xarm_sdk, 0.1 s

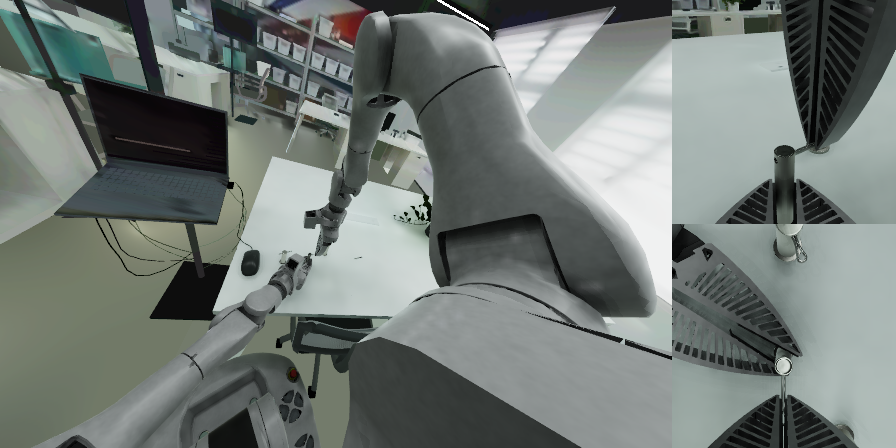R 420 -397 73, 0 0 -100, 92 -40 0, 2. L 431 -363 28, 50 -79 -36, -85 -53 0, 12. Base. Head -38 45. Camera 51 -15 659, 53 -59 -61, -53 -79 31
right.set_servo_cartesian([420.2, -397.1, 73.3, -180.0, 0.1, 66.4])
right.set_gripper_position(12)
left.set_servo_cartesian([431.0, -363.4, 27.6, 179.8, -68.9, -57.5])
left.set_gripper_position(88)
base.move(0.0, 0.0, 0.0)
head.move(-37.9, 45.3)

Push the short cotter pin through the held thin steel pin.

right.set_servo_cartesian([420.5, -395.9, 73.5, -179.9, 0.1, 66.4])
right.set_gripper_position(0)
left.set_servo_cartesian([431.2, -363.3, 27.7, 179.7, -68.9, -57.4])
left.set_gripper_position(0)
